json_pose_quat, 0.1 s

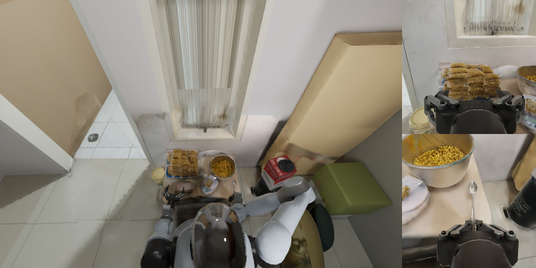R 389 -208 47, 62 -12 -77, -15 -99 4, 8. L 417 209 184, 95 -13 -29, -14 -99 -2, 102. Camera -66 34 1312, 64 -1 -77, -3 -100 -2
{"right": {"position": [0.389, -0.208, 0.047], "rotation": [0.041, 0.940, -0.063, 0.333], "gripper": 0.008}, "left": {"position": [0.417, 0.209, 0.184], "rotation": [0.036, 0.801, -0.063, 0.594], "gripper": 0.102}}

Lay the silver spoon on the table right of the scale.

{"right": {"position": [0.399, -0.205, 0.033], "rotation": [0.034, 0.937, -0.069, 0.341], "gripper": 0.000}}
